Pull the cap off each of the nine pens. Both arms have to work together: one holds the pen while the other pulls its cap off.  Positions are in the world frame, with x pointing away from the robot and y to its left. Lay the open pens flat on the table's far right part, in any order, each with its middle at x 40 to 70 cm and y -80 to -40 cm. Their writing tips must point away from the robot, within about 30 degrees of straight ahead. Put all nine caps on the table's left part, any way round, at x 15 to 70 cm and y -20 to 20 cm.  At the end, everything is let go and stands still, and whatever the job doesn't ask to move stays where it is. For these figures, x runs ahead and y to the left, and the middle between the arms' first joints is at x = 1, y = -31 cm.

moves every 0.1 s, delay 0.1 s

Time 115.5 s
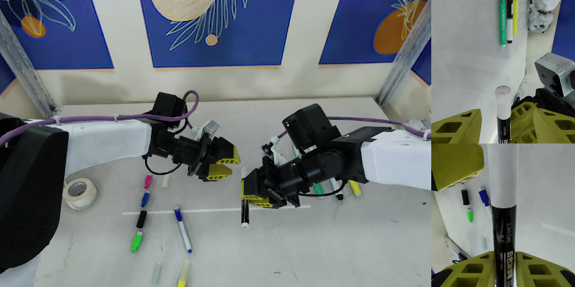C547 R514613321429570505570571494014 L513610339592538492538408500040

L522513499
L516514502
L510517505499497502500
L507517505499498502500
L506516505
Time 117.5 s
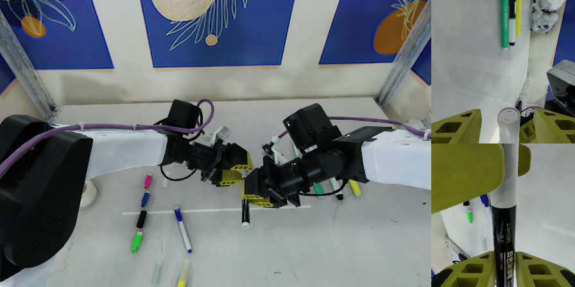C547 R515613321429570505570571493014 L520614338592539492539408500040

R501500499 L499500500500500500460
L499500500500500500460
R500500498 L499500501500500500483
R500501498 L499500501500500500487
R498501493497498501490 L497500506502498501487
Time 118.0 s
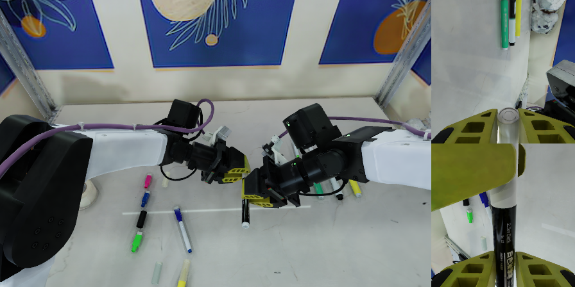C547 R515613321429570505570571493014 L520614338592539492539408500014

R496502488495496502490 L496500511503497502487
R494502482493495503490 L494500516505495503490
R491503476491493504490 L492500521507494504490
R491503476491493503490 L492501520507494504490
R492503476491493503490 L493500519507494503490
R492503476491493503490 L493500519507495503490
R492503476491493503490 L493500519507495503490
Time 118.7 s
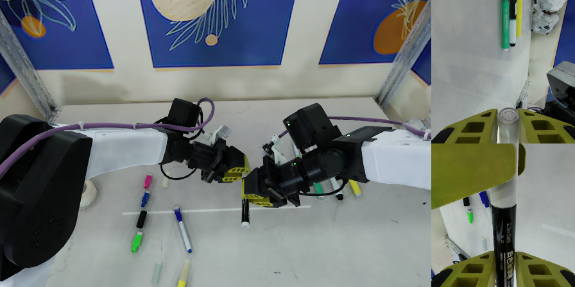C547 R515613321429570505570571494014 L520614339592540493540408500014

R492503476491493503490 L493500519507495503490
R492504476491493503490 L493500519507495502490
R492503477491493504490 L494501517506495502490
R492503478491493504490 L494501516506495502490
R494503482493495503490 L495501512504496501490
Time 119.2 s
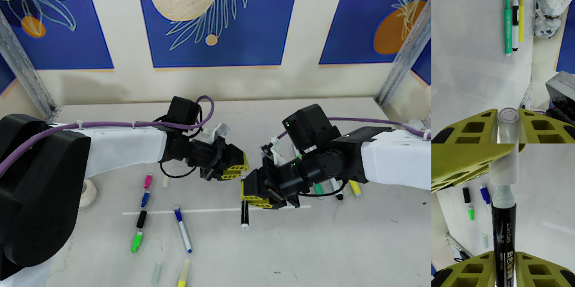C547 R513613317428569499569572493014 L518614343591542499542409497014

R503504501 L503502493
R507505512503503498490 L508503483496505498490
R507504515504504498490 L509503481495506498490
R506503514504504498490 L508503482495505498490
R503502511504503498490 L505503485495505498490
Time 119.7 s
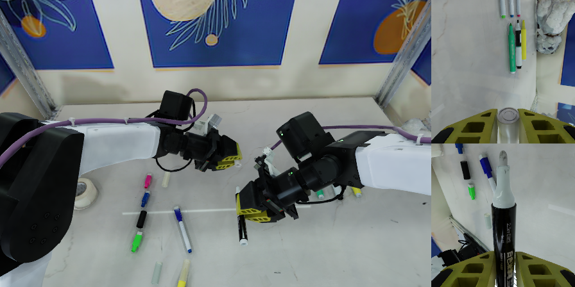C547 R512614312426567491567573491014 L516613348590544505544410494014

R501501509504502498490 L501504488495503499490
R500501508504501499490 L499503493496502500490
R499500507503501499490 L498504495497501500490
R499499506 L498503497
R499498504 L498503498
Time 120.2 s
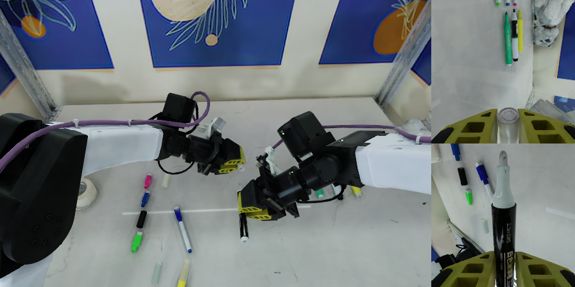C547 R512615313427568493569572491014 L517613345591542501542409495014

R499497503 L498502499
R498497502 L498502500
R498497502 L498502501
R499497502 L499501501
R499497501
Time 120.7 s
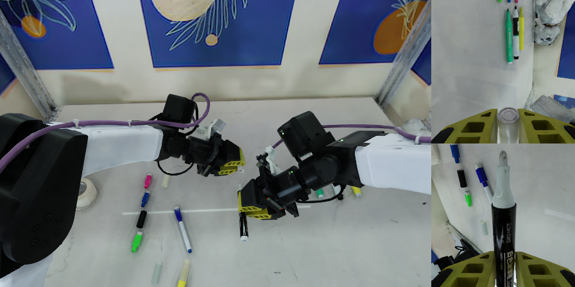C547 R512615314428569494569572492014 L517614344591542500542409496014

R499497501
R499497501
R499498501
hold
hold
hold
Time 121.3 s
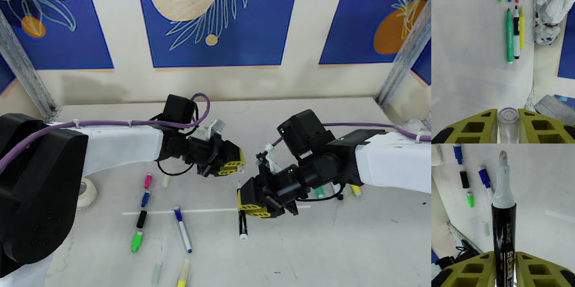C547 R512614315427568495569572492014 L517614344591542500542409496014

R515501500500500496490 L483500501500499506490
R530502502500500491490 L467501501501500511490
R549505514500500481490 L444503502501500521490
R561509523500499472490 L426499509504499529490
R564515531499498465490 L418497511505500535490
R567525530495497460490 L415501505504502540490
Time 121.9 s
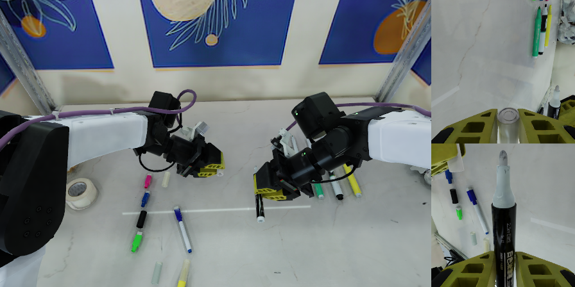C547 R522612323435576500575565495014 L505618344584555499555416499014

R569530526493497458490 L416506498501504543490
R571529525492498457490 L415511495499504544490
R568530520492498459490 L412516494498503545490
R563531517492498461490 L409519495497502546490
R549537504492499469490 L412521497497502545490
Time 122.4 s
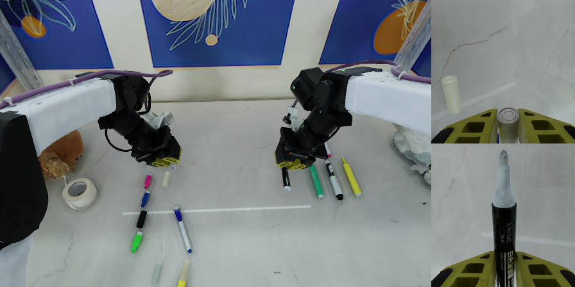C547 R543620347475597506597525497014 L473619349547588502588453494014

R538541494492499476490 L417521500498502543490
R526535487492499483490 L435526500498502535490
R519530486493500488490 L450530500499501528490
R514525486494500492490 L467528500499500519490
R511521485494500494490 L478526500500500514490
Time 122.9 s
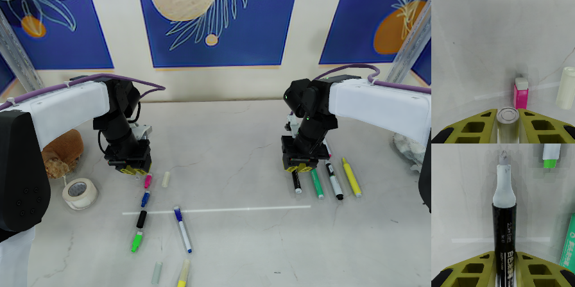C547 R551630351495600503600505497014 L452629349512599499599488492014

R510517487495500495490 L485517504502500510490
R509515487495500495490 L488510505503500507490
R509514487494500495490 L490504505503499506490
R510514486494500495490 L491502504502499505490
R509513486494500495490 L491502503502499505490
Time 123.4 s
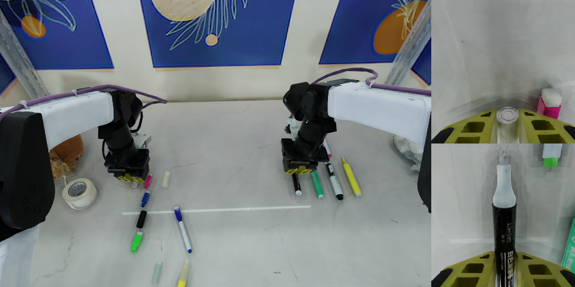C547 R552632350496600503600504498014 L448636347504600496600495492014

R509512486494501495490 L491502503502499505490
R508511488495501495490 L491502503502499505490
R506508491496501497490 L491502503502499505490
R504504493497501498490 L492502503502499505490
R502500495 L492502503502499505490
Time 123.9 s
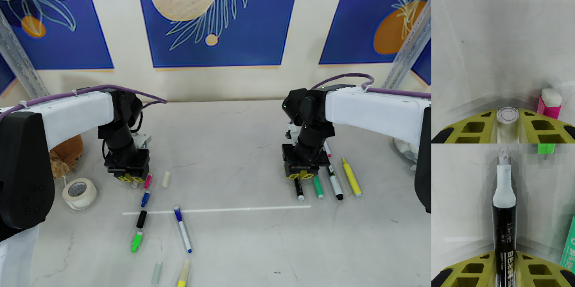C547 R554635349500600500600500498014 L448636347504600496600495492014

R502500496 L492502503502499505490
R502500496 L492502503502499505490
R502500496 L492502502502499505490
R501500496 L492502503502499505490
R501500497 L492502503502499505490
R501500497 L492502503502499505490
R500500497 L492502502502499505490
R500500497 L492502502502499505490
R501500497 L492502502502499505490
R500500497 L492502502501499505490
R500500497 L492502502501499505490
R500500497 L492502502501499505490
R500500498 L492502503501499505490
R501500498 L492502502501499505490
R500500498 L492501503501499505490
R500500498499499500514 L492502503501499505514
R500500498499499500511 L492502503501499505514
R500500498500499500509 L492501502501499505512
R498499505 L495502500
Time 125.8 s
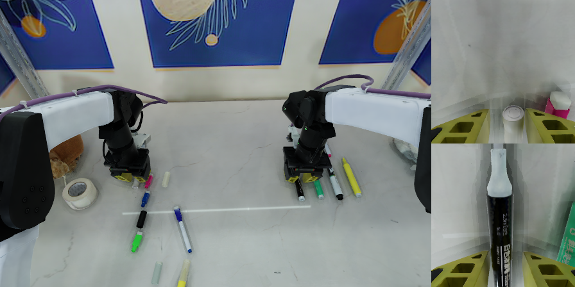C547 R554635346501600496600499497025 L447636348501600498600499492026

R498499507503499501500 L497501500
R498499507503499501500 L498501499
R498487507503499501500 L499490499
R498474507504499501500 L499478499
R485458500505497501500 L496459497499499494500
R473442495507494502500 L495441494499499487500
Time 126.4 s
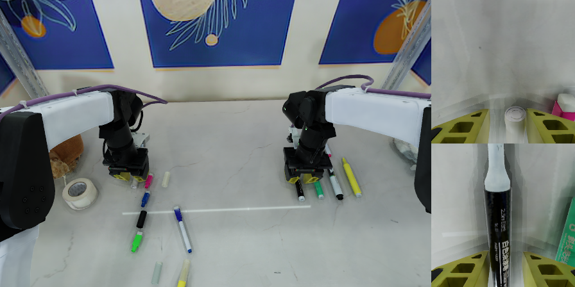C547 R555635345502600495600498497025 L446635349499600499600501492027

R451444487511491503500 L492435489497500475500
R431449478513489503500 L493433483497501466500
R421461472514489504500 L496434479497502460506
R422476468513490504500 L502434477498503457506
R425484472513492504500 L509436478502505456505
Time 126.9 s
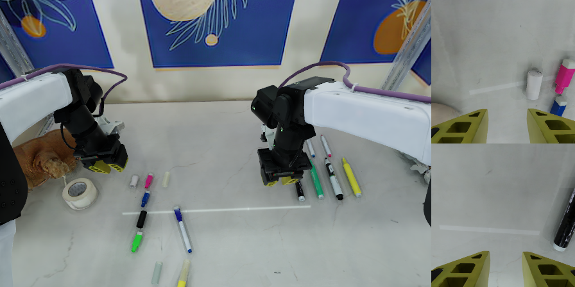C547 R534624334501600500599498514025 L436623347524597494597476498031

R425483478515494505500 L512438480506505457500
R422479482517494507500 L514444481509506460500
R419479482517494508500 L515446484511505464500
R419480484516494509500 L516450487512505469500
R419482487515494509500 L517454487511505474500
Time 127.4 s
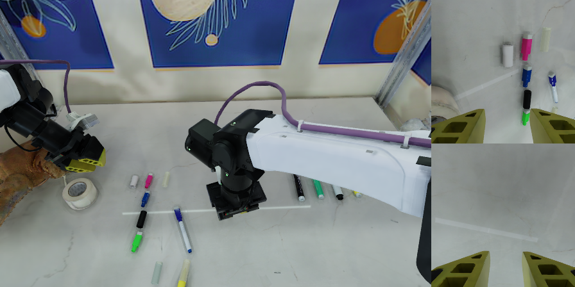C547 R510624318502600507596496528025 L432614343556583497582444495034

R430494490513495507500 L517458490509503480500
R440502492511496506500 L517462491506502485500
R460509499509498506500 L516464492505501488500
R471510507508500507500 L514465493504500490500
R479504512508501507500 L513466493503500490500
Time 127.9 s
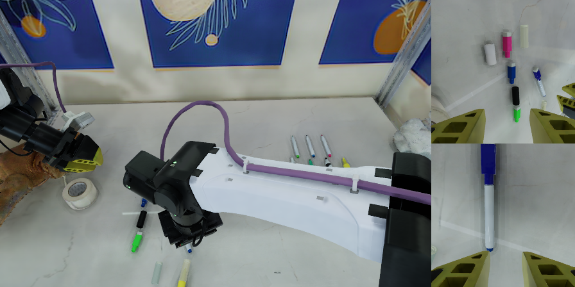C547 R487625307497599517592496540025 L433611342568573499573433487034

R484501512507502506500 L513467493503499491500
R487500511505502505500 L511469494503499492500
R488500510505502505500 L508474497503499494500
R489500509504501504500 L506485498501499495500
R489500508504501504500 L503496498499499497500
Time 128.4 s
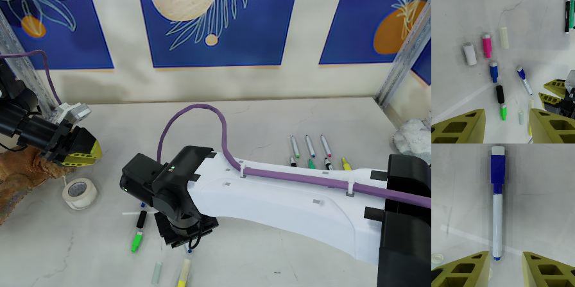C547 R485626308495598519592497539025 L435603340572570502569429484034

R490499507503501504500 L501501499498499498500
R492498506503501503500 L500502498
R495497504 L500503498
R497497502 L500503498
R498498501 L500503498
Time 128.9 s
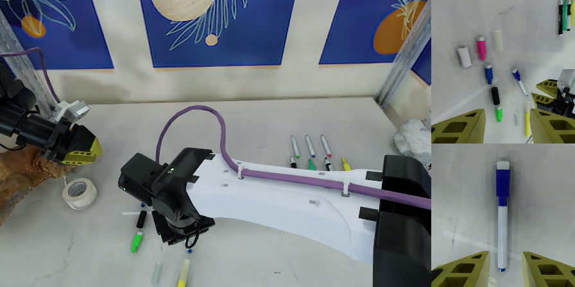C547 R483627310493597523592498538025 L436602341574567504567427484034

R499498501 L500503498
L500503498
L500503498
R499498500 L500503498
R499498500 L500503498
L500503498
L500502498
L500502499
hold
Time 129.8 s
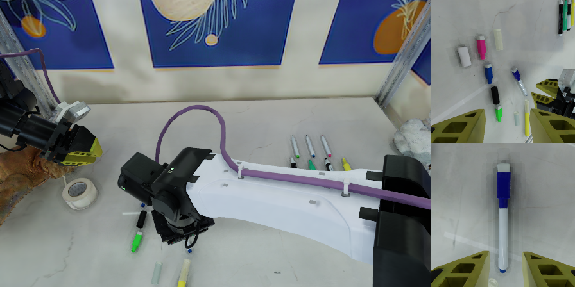C547 R483626310492597523593498538025 L436602340574567503567427485034

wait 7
R499510500
R497520500499501500500
R497526500
R498529499
R501524498
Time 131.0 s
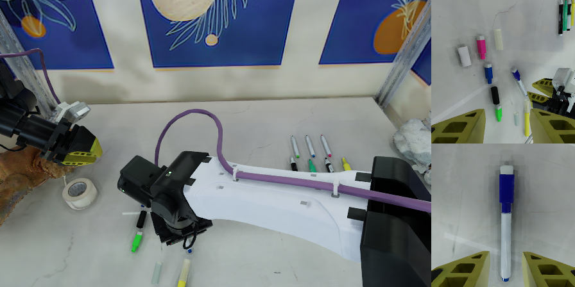C547 R482629311492597523593499538025 L436602340574567503567427485034

R502519497
R502514497
R502512497
R503512497
R504511496
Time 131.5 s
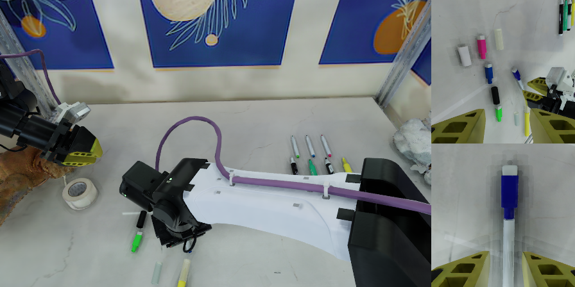C547 R481632311491597524593499537025 L436602340574567503567427485034

R504512496
R504510496
R501505498
R500502499
hold
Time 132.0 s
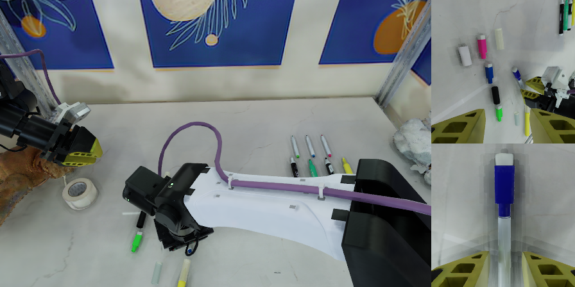C547 R483635310492597523593498537025 L436602340574567503567427485034

hold
hold
hold
R500499499500500500475
R500499499500500500475
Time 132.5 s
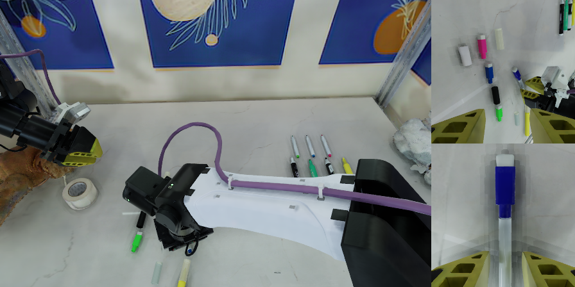C547 R482635310492597523593499537025 L436602340574567503567427485034

R500499499500500500492
R500498499500500500493
R500487499500500500493
R500476499
R509461502499503506493 L513500498498501498500
R517445506499507514493 L526500497497501496500
R531442510498512524493 L548502496496501493500
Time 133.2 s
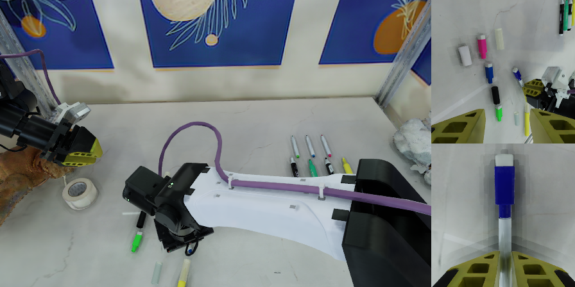C547 R484634309493597522593499536008 L436603340574567502567427486034

R538441518498517533493 L568503496495501489500
R535448524500519540493 L583498502500500487500
R527457526501518543493 L587492513507498486500
R519463522501516543493 L586488522514496485505
R514461522502515543493 L586486528516495484505
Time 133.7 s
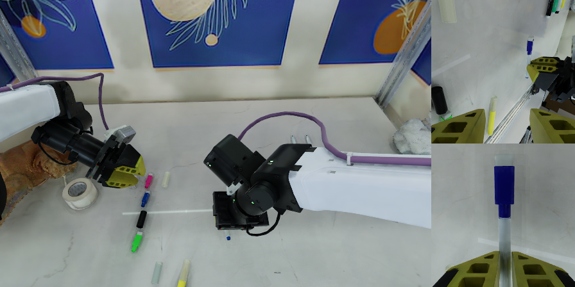C547 R507625313470593520595528510008 L463609331581557483558419506035

R508458523504512540493 L587486529517495482500
R505456522506510537493 L588485530517496481500
R499457520507507531493 L583485529518496482500
R497460516508505526493 L579484530520496482500
R492462513508501520493 L570483529521496484500
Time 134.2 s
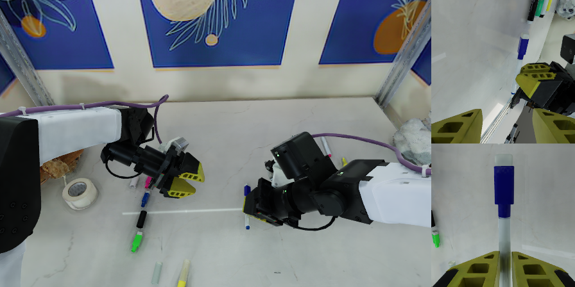C547 R517623318445580525581558489008 L494615329586548481551415515038

R490465510508499515493 L565482528523497485500
R489467509508498511493 L559480527524498486500
R491469508508498509493 L552481525523499487500
R492471507508498508493 L540483525522499489500
R493471507508498508493 L531488524521499490500
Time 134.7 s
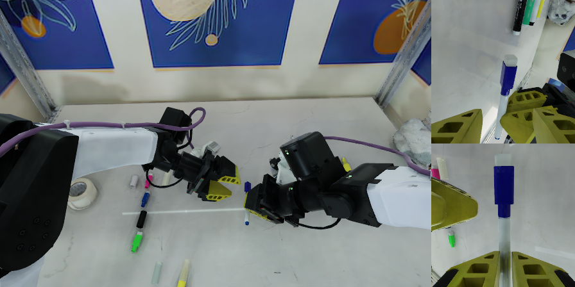C547 R517620319439575526575565488008 L513617330588544484546413515038

R494475507507499507493 L523490522520499491500
R496484505505499505493 L518489521519499491500
R498494503502499502493 L515487519519500491500
R498495502 L514488518519500492500
R498496501 L513489516519501492500
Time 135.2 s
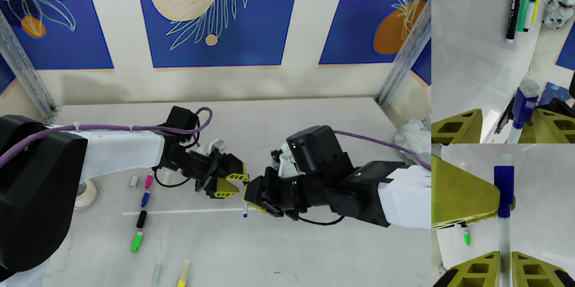C547 R515615321435570530571570491008 L516617332589543486545412515039

R498496501 L513489516519501492500
R499497501 L513489516518501493500
R499497502 L512488516517500493500
R499497502 L510488516516500493500
R500499502 L508488516515500493500
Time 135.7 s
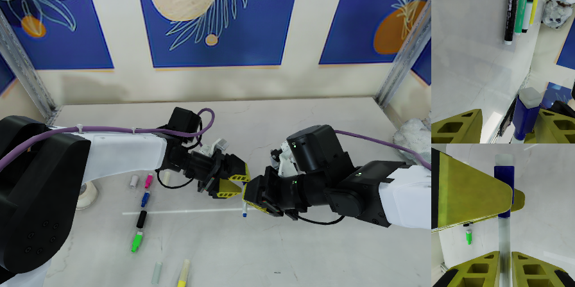C547 R515614321434569529570571492008 L518617332590542487544411511039

R500499501 L506487516513500494500
L505487514512500494500
L505489512510500495500
L504490510508500496500
L502492507506500497500
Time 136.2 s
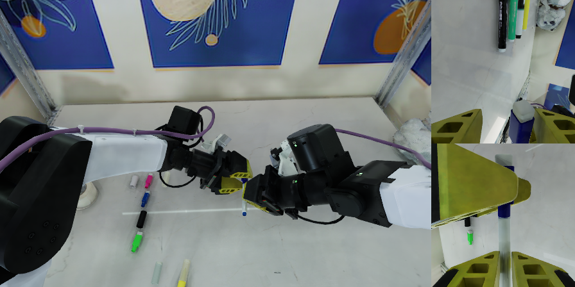C547 R515614321433568530570571493008 L519616334591541491541409505039

L501494505504500498500
L501496503
L500497501
L500498501
hold
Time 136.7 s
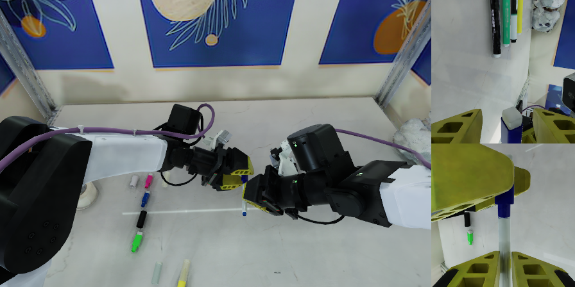C547 R515613321433568530570571494008 L520615336592539493539408500039

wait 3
R501502500
R501503499 L499499500500500500461
R500503499 L499499500500500500461
R500503498 L499499501500500500484
R500502499 L499500501500500501488
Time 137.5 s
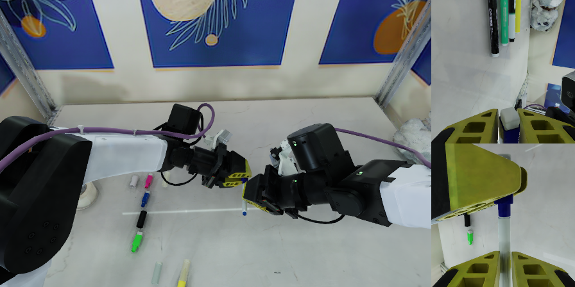C547 R515613321434569530570571494008 L520614336592538492538408500013

R497503494497498501493 L497500506502498502488
R495505488495496501493 L496501512503496503488
R492507482493493502493 L494501517505495504490
R490508477491491503493 L492501523507493505490
R490508477491492503493 L493500522507494504490
R490508477492492503493 L493500521508494504490
R491508478492492503493 L493500521508494503490
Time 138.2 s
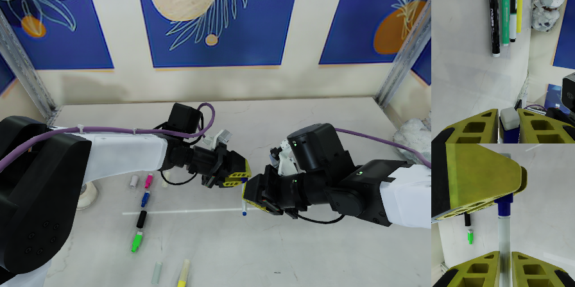C547 R515613321433568530570571494008 L520614336592539492539408500013

R491508478492492503493 L493500521508494503490
R491508477492492503493 L493500521508494503490
R491508478492492503493 L493500521508494503490
R491508478492492503493 L494500520507494503490
R491508478492492503493 L494500520507494503490
R491508479492492503493 L494500519507495503490
R493507482493494502493 L496499515506496502490
R505507502 L504499496
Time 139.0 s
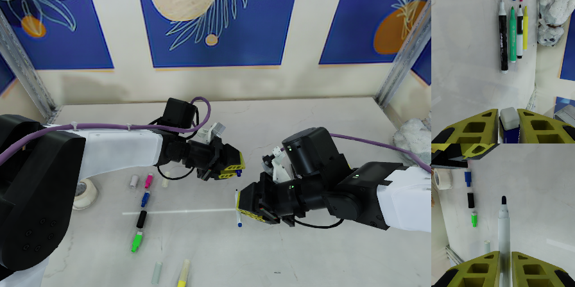C547 R511613315429567519568573495008 L517615342590544502544410497013

R511507512502506497493 L509502484496505497490
R511504515504506497493 L511502481495506497490
R508503515504506497493 L509502482495506497490
R505500513505505498493 L505502485495505498490
R502499510504503498493 L501503489495503498490
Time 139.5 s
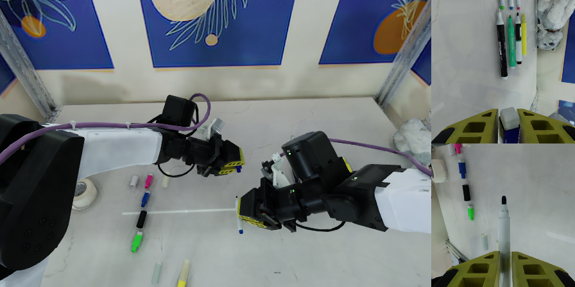C547 R511616312428568515568573493008 L517614344590543504544410494013

R501497509504502499493 L498505493496501499490
R500496507503501500493 L498505495496500500490
R499496506 L498502499
R498496504
R497496503
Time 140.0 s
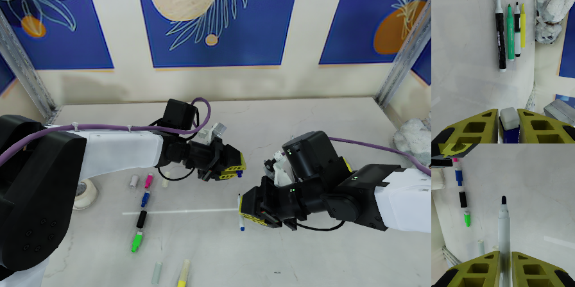C547 R512616314430569518569572493008 L517615342591542501542409496013

R497496502
R498497501
R498497501
R498497501
R498497501
R498497501
R498497501
R499498500
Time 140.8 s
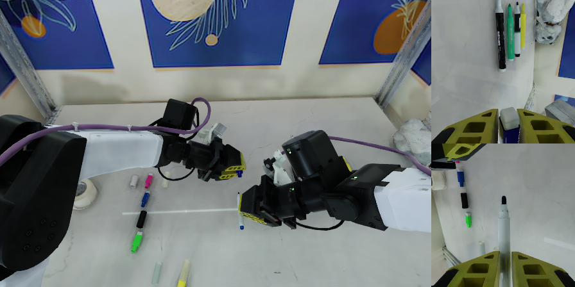C547 R512616315430569519569572494008 L517615342591542501542409497013

hold
hold
R515500502500500495493 L484501500500500506490
R531501505500500490493 L468501500501500512490
R545504525500501482493 L452503499502501522490
R552508540500500475493 L440502499504501530490
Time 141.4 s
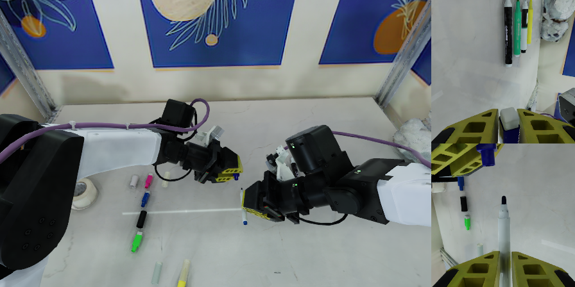C547 R516615318432571521571570495008 L514617341588547499547412499013

R549512553499499471493 L437502494504502536490
R548522554496498468493 L438504487503503540490
R548528550493499466493 L440503482503504542490
R548528548492499466493 L440500482503505543490
R549525548492499465493 L438498485504504543490
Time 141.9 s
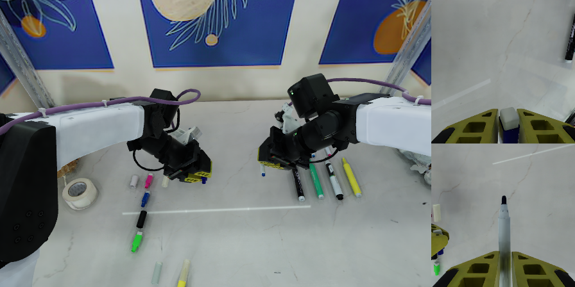C547 R528614349455585528588548498008 L494623341562579498579438498013

R550524548492500465493 L438498486503504544490
R550527543491500466493 L440501486503504542490
R549533535490501468493 L442503488503503540490
R542543515488501473493 L454512490503504534490
R535550498487501477493 L465519490503504528490
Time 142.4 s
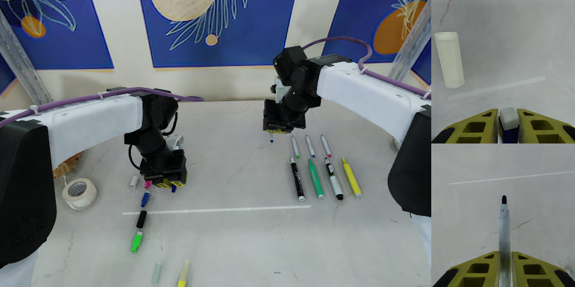C547 R539619379484593534598517499008 L475628338521598498598479497013

R526547483487501483493 L475522490501504520490
R519539482489501488493 L482524491500503514490
R514526484492501492493 L488517497501502510490
R512523484493501493493 L491515498501502508490
R510522485493501494493 L493511498501502506490
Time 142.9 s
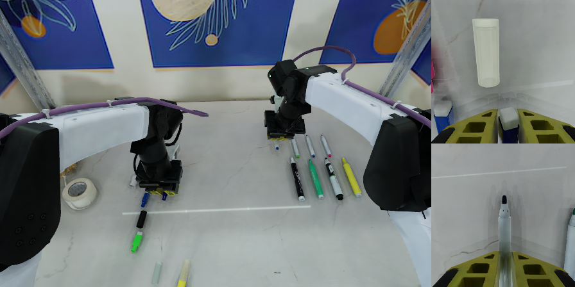C547 R544630380496596529600504498008 L470633336505600499600495495013

R509517487494501495493 L493509496500502506490
R508513490495501495493 L494507495500502506490
R508514489495502495493 L493507495499502506490
R508513489495502495493 L493507494499502505490
R508513489495502496493 L494507494499502505490
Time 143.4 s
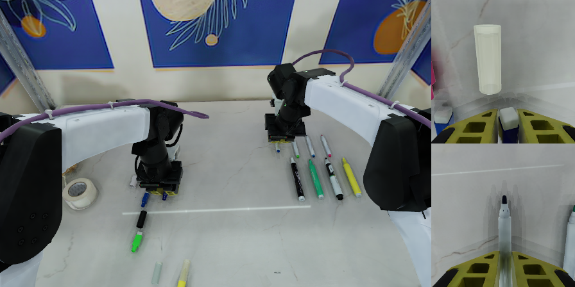C547 R545632379498596528600502498008 L469634337504600500600496495013

R506511491495501497493 L495506495499502505490
R504507493496501498493 L497503497500502503490
R502505494497501499493 L498501499
R501502495 L498501499
R501501496 L498501499
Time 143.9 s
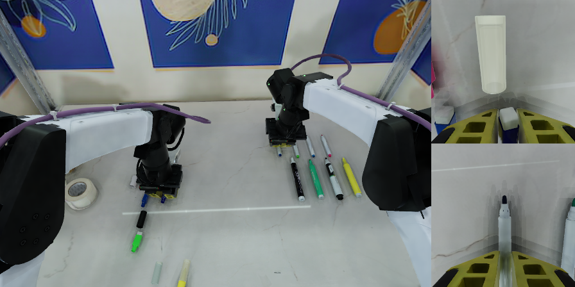C547 R547634378501597526600499498008 L468636336500600499600500493013

R501500497 L498501499
R500500498 L498501499
L498501499
L498501499
L498501499
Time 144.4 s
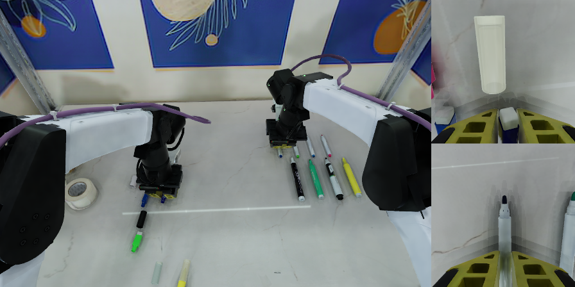C547 R547635377502597524600499497008 L468636336500600499600500492013

L498501499
L498501498
L498501498
L498501499
R499499501 L498501499
R499498502 L498501499
R499498502 L498501499
R500498502501500501514 L498501499499499501514
R499498501501499501512 L498501499499499501513
R499498501501499501510 L498501499499499500511
L502501498
L503501498
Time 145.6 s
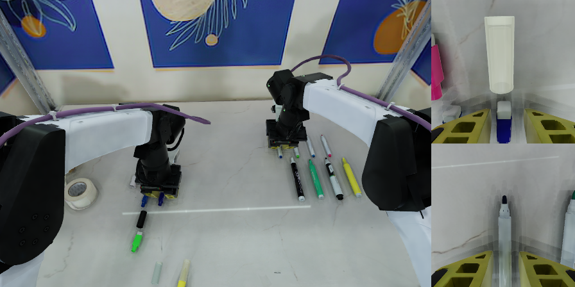C547 R547635377502597524600499497020 L467636336497600500600503492024

L502501498
R499486499 L502491498
R499474500 L503482498
R491458489500501500500 L500466499499500495500
R483446479 L496449500498500492500
R472459455499502500500 L486441505499500483500
